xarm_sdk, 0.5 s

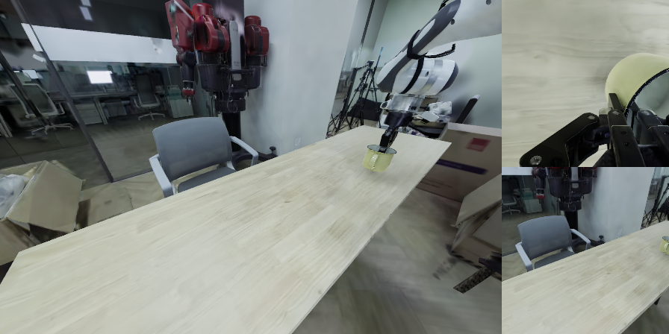R 514 -469 96, -2 17 -99, -3 98 17, 10. Camera 363 339 393, 69 -52 -50, -61 -79 -1
arm.set_servo_cartesian([513.7, -468.7, 96.0, 170.1, -0.8, -178.1])
arm.set_gripper_position(96)

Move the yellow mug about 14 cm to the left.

arm.set_servo_cartesian([514.7, -471.3, 95.4, 170.3, -0.5, -178.2])
arm.set_gripper_position(0)
